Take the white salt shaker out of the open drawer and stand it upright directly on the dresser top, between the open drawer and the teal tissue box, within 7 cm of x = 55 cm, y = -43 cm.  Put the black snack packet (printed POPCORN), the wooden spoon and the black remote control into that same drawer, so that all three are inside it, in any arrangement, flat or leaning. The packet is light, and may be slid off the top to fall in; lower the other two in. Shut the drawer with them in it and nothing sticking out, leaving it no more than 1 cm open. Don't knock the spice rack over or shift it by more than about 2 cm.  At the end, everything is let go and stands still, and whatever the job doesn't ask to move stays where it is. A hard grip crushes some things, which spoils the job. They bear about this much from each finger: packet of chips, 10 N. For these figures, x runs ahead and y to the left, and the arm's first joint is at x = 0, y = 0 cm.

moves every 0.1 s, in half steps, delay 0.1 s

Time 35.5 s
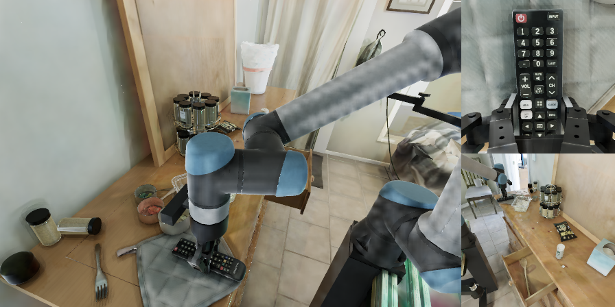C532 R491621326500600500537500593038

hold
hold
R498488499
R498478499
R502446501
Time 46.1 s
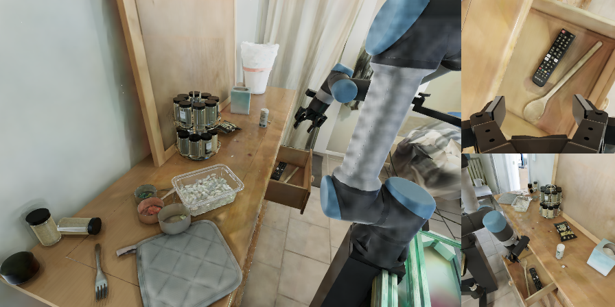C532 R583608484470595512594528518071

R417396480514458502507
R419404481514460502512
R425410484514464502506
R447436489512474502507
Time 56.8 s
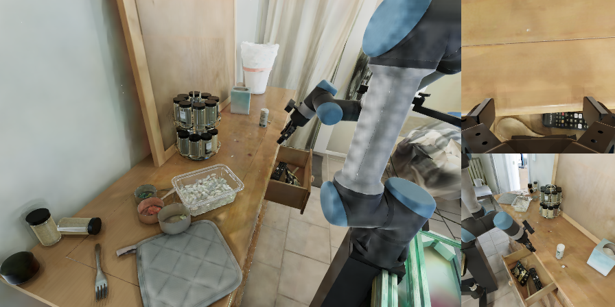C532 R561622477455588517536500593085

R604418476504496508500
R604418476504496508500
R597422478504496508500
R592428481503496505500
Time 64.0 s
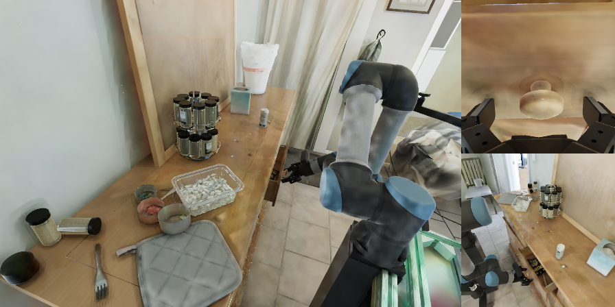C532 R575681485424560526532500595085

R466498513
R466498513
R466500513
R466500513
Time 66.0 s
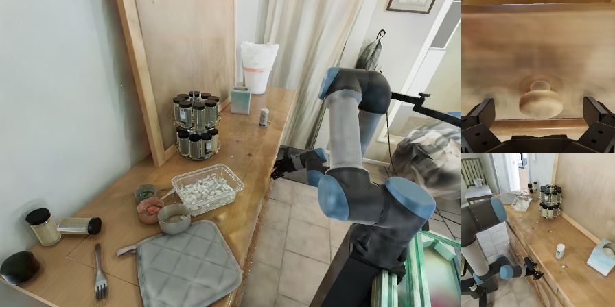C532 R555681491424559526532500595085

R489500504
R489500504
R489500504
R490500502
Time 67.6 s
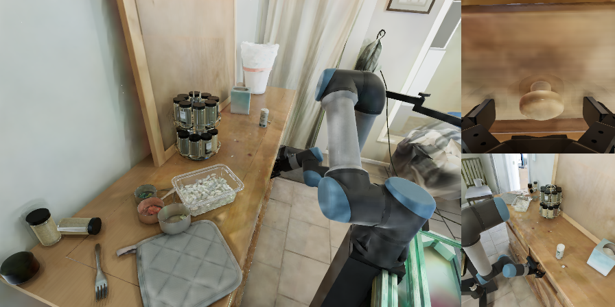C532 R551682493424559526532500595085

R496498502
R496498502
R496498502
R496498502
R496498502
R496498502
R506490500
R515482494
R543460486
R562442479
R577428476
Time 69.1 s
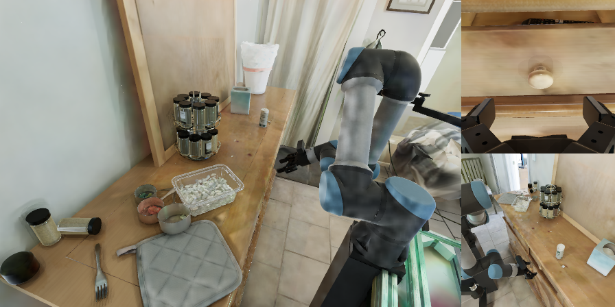C532 R569667486424559526532500595085

R506490500
R499494502
R499494502
R499494502
R499496502
hold
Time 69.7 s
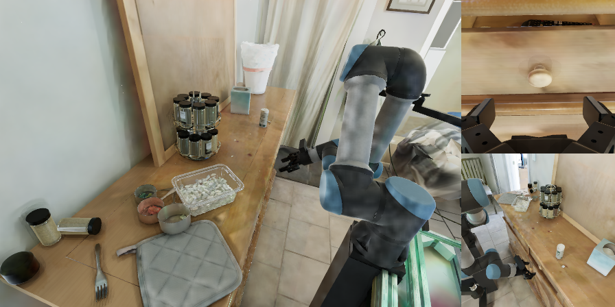C532 R570666486424559526532500595085

hold
hold
hold
hold
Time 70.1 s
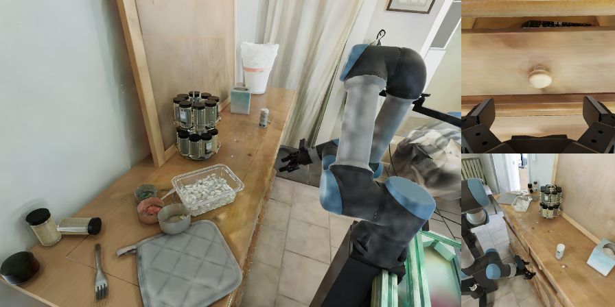C532 R570666486424559526532500595085

hold
hold
hold
hold
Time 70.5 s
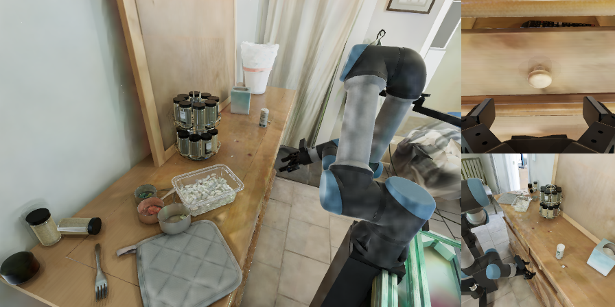C532 R570665486424559526532500595085

hold
hold
hold
hold
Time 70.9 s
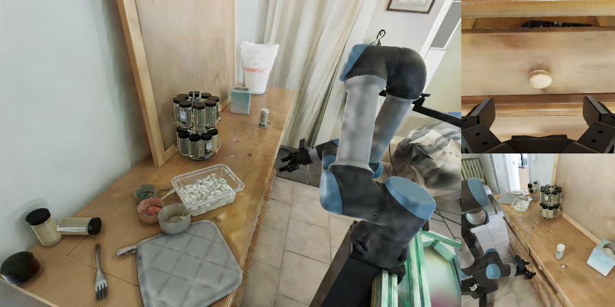C532 R570665486424559526532500595085

done
